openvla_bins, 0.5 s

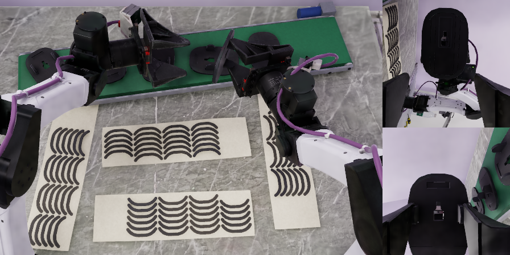R 96 -158 820, -35 -79 50, -5 55 83, 64. L -22 -150 806, 94 -21 26, 10 -56 -82, 86. Camera 863, 2 -39 -92

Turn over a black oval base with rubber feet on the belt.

128 128 128 128 128 128 145 130 128 128 129 128 128 255
